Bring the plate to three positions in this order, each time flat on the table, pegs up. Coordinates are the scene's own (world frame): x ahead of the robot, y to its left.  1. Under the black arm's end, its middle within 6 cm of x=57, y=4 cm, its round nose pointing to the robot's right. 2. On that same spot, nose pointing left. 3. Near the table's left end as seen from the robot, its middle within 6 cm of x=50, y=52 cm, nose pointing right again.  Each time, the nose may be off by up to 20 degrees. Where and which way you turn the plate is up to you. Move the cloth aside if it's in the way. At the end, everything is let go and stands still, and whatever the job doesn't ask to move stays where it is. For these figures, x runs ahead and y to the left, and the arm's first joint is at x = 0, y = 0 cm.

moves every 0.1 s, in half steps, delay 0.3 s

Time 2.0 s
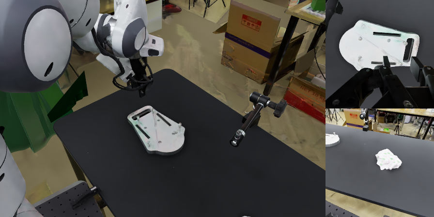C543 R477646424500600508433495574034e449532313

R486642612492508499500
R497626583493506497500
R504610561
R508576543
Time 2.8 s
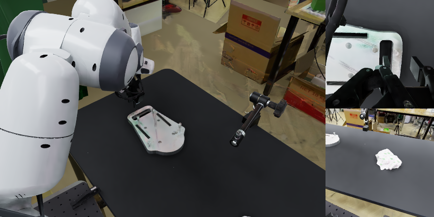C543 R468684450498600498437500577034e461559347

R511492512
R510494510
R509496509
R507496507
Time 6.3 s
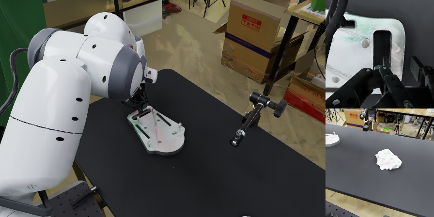C543 R471697456500600500438500578034e462570354

R501502502
R502504503
R502512503
R501518502
R501520502
R498522501
R500522503
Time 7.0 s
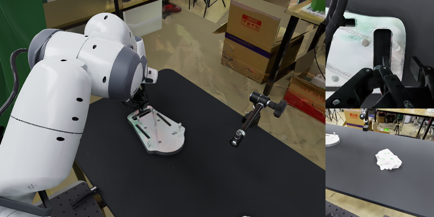C543 R472698456500600500437500578034e462571354

R500518503
R500516503
R500514500
R500508500
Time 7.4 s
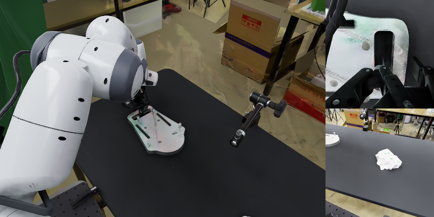C543 R472701456500600499437500578034e462572355

R500506503
R500502503
hold
hold
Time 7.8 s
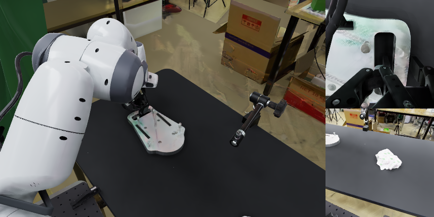C543 R472703455500600500437500578034e462573356

R501500502500500500465
R500502500500500500465
R500502500500500500468
R500502500500500500478
R500502500500500500478
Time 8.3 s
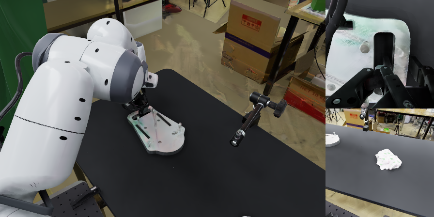C543 R472703456500600500437500578027e462573356

R500502500500500500478
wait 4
R500486500
R500470500
R507464493
R516458484
R535456463
R557454442
R559454439
R568454423500498500490
R568454416
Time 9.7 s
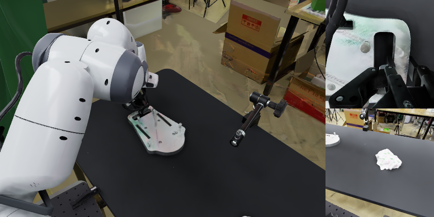C543 R473703455500600500437500578022e463573355

R568454408
R569454403
R567456401
R567456401500498503490
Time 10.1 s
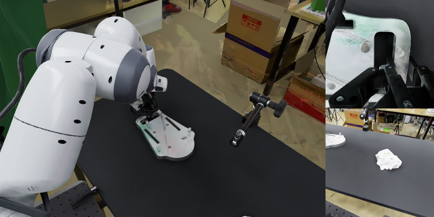C543 R483703448501600500437500577022e467569352

R566456402
R566456402
R564456403
R562456405
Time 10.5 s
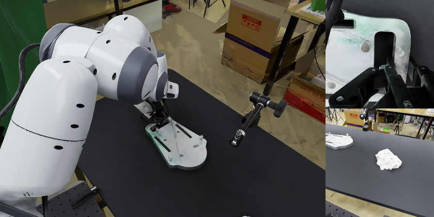C543 R494702438501600500436501577022e471565347

R561458406
R560456409501500502490
R562458407
R562458407
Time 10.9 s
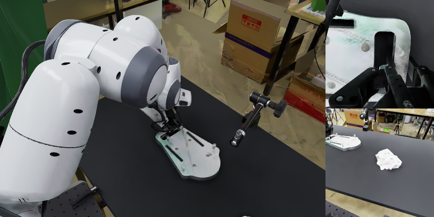C543 R505702426500600499435501576022e475561342

R554458418502498499490
R553458419
R551458423
R533458440
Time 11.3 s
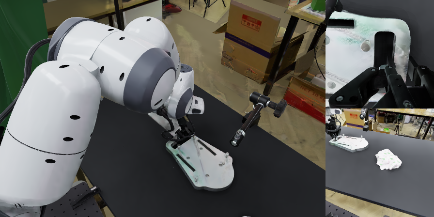C543 R515702416500600499435501576022e479559337

R530458445
R526458450
R521458456
R517458461
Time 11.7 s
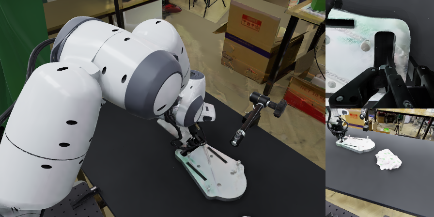C543 R524702406501600499434501575022e481557333

R509464471
R504468478
R498474484
R497478485
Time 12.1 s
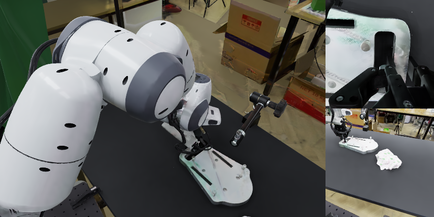C543 R526702403500600499434501575022e482556331

R497482485
R497486485
R497490485
R497494485
R497496485
R497500485
R497502485
R497504485
R491504484501502502514
R486504483501502502512
R486504483501502502512
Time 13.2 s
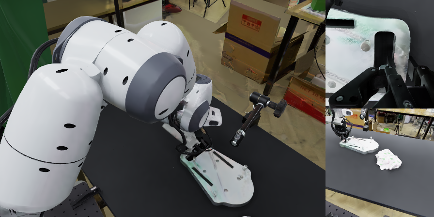C543 R527702402501600499434501575022e483556331

R486502483501502502506
R486500488
R486498490
R487496492
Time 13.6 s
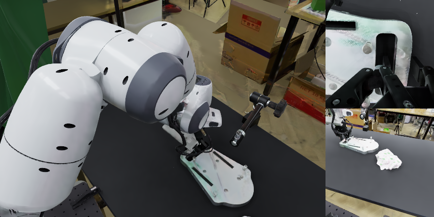C543 R527703402501600499434501575034e483556331

R487496492
R487496492
R490494492
R494492495
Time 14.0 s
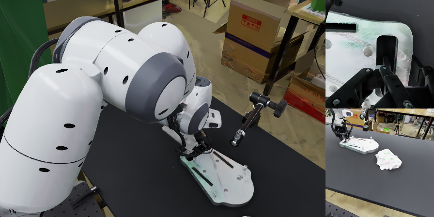C543 R526703401501600499434501575034e483556331

R496490498
R499492498
R499494498
hold
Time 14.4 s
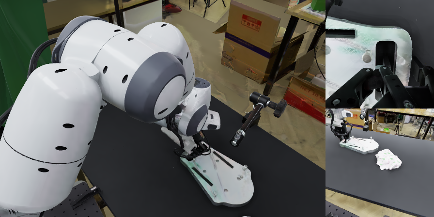C543 R525703400500600500435500576034e482556331

hold
hold
hold
hold
